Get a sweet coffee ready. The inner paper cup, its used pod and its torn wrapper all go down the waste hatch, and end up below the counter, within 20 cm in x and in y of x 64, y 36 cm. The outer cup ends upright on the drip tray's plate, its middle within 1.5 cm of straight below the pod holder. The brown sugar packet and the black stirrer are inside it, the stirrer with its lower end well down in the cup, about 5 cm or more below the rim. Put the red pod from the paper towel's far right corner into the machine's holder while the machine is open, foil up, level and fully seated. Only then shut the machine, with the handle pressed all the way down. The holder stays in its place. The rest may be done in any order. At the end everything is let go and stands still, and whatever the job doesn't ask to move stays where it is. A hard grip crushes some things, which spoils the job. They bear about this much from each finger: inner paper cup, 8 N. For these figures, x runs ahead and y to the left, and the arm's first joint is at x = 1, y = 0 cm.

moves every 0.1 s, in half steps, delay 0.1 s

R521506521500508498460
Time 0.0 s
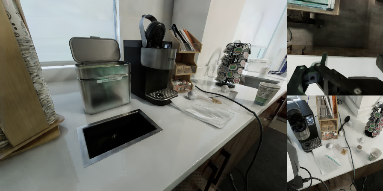C525 R559501293494594466423474441088e659433244

R542512541501514496460
R561518562501522496460
R556514555501520496469
R562514554501520496478
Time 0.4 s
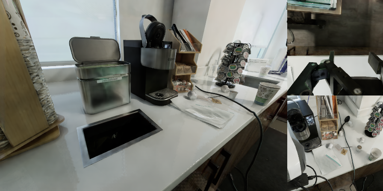C525 R563503298493594466420475446061e659433244

R564514555503520496488
R574516560503522494500
R561512548503518496500
R563514550503520496500
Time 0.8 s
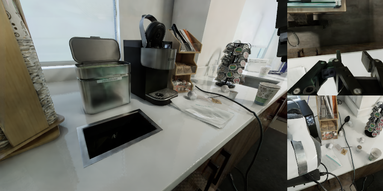C525 R572506307492594466414476455043e659433244

R565514553503520496500
R571516562503522494500
R559514552503520496500
R558514554503520496500
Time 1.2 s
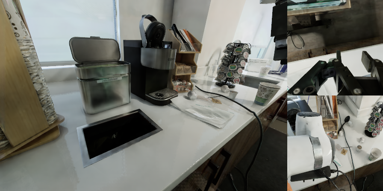C525 R580508315491594467410478464043e658433243

R560516558503520494500
R566520567503522494500
R554518557503520494500
R556520559503520494500
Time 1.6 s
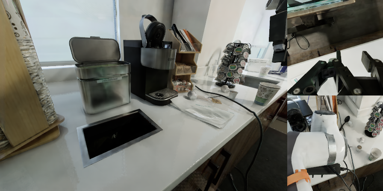C525 R590510323489594468406480474043e658433243

R557520562503522494500
R566522569501524492500
R554518559501520494500
R555516561501520494500
